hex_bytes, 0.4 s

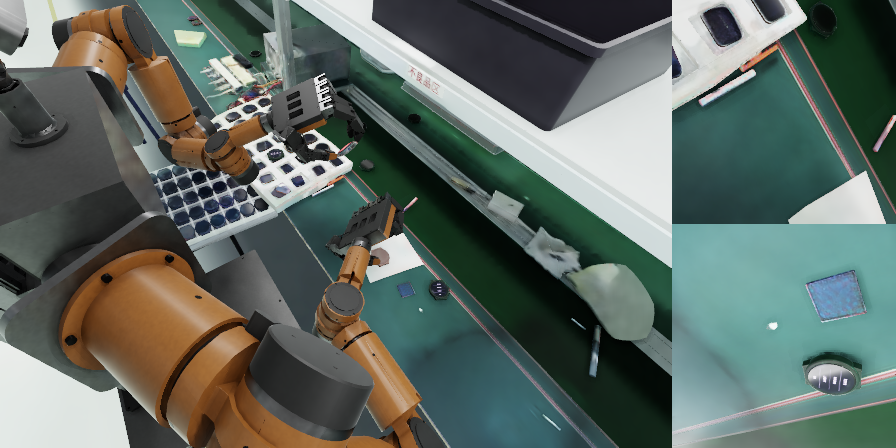R 127 756 485, 50 84 -21, -65 21 -73, 76, tips -95 -69 154, -122 -147 155, -97 -166 152, -38 -91 42, -19 -109 34. L 12 547 663, 50 87 -4, 67 -35 66, 50, tips -93 72 150, -112 135 149, -78 141 150, -37 91 42, -19 109 35. Camera 823, 0 80 60, 100 0 0

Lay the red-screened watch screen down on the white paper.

8008008008008008008038008008008008008008008008008008008008008008006876F482C88B77C9C2ADF800800800800800800800800800800800800800800800
